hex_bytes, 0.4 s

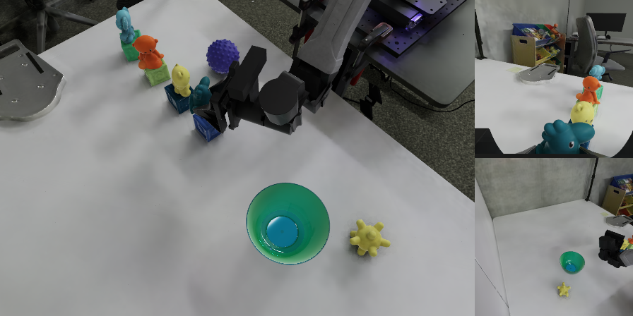R -72 504 378, -90 9 43, 43 -4 90, 46. Camera 627, -1 89 45, 100 1 0

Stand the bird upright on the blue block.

7B080380B80080080071F
